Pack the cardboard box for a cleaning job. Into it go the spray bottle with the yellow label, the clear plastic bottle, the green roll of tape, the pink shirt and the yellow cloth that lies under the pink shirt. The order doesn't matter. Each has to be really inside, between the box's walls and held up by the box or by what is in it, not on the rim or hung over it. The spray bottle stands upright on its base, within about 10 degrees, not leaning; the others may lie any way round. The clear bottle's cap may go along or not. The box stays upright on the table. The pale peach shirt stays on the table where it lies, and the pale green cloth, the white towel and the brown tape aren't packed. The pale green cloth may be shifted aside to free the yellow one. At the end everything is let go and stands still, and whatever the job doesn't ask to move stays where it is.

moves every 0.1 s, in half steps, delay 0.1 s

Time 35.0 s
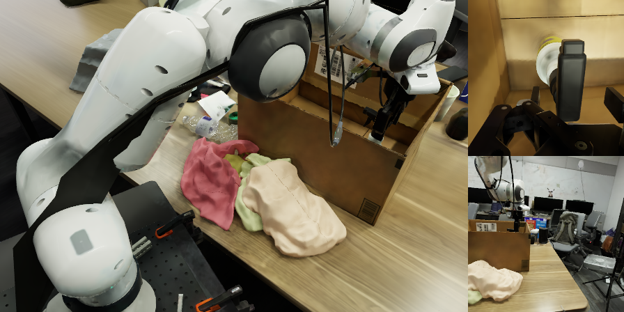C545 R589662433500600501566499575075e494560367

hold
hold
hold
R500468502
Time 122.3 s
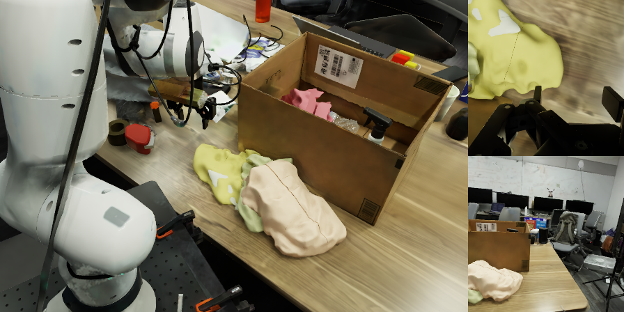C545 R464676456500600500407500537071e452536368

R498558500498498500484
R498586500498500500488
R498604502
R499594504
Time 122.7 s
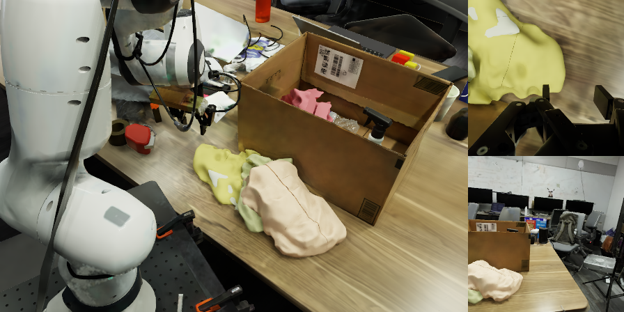C545 R464683456501600500407501536055e454538372

R499590508
R502582512
R502560516
R502554516
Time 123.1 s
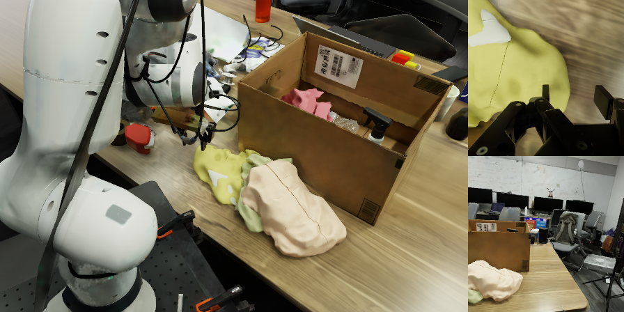C545 R463697454500600500407500536055e457544380

R504548516
R504544516
R504540516
R504534514
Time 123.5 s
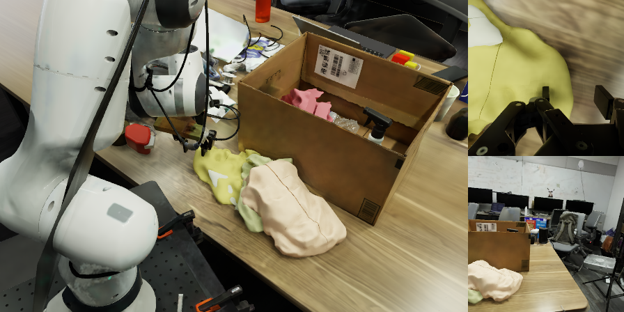C545 R463703455500600500407500536055e458549384

R504528514
R506524513
R506522511
R506522511
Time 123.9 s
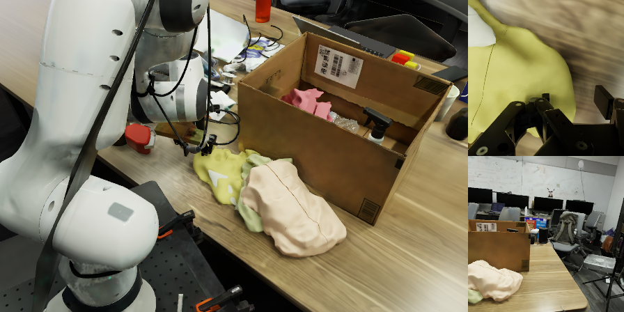C545 R463707455500600500407500536055e459551387

R504522512
R504516512
R504512512
R504506512
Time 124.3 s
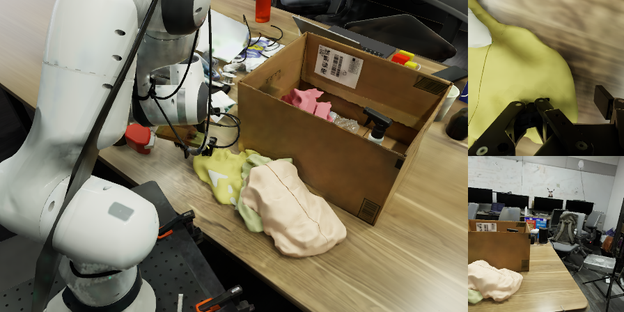C545 R463710455500600500407500536055e459553388

R505504509
R505504509
R503504510
R503504508
R503504504
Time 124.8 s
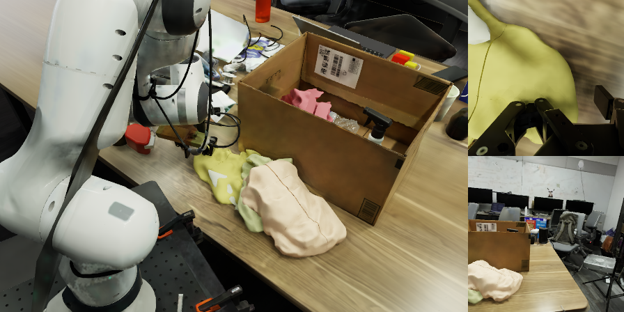C545 R463710456500600500407500536055e459553389

R502504502
hold
hold
R499502496
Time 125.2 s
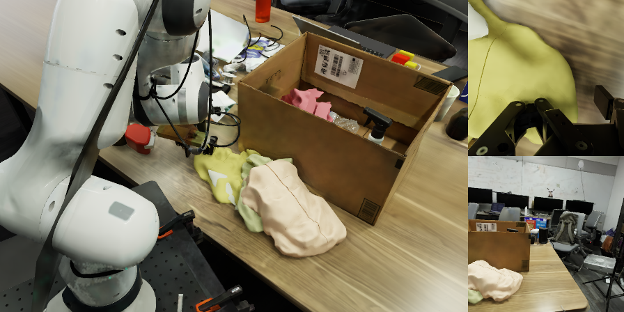C545 R464710457500600500407500536055e459554389

R499502496
R499502496
R499502496
R499502496
R499502496
R499502496
R499502496
R499502496
R499502496
hold
R499502496500500500460
R499502496500500500460
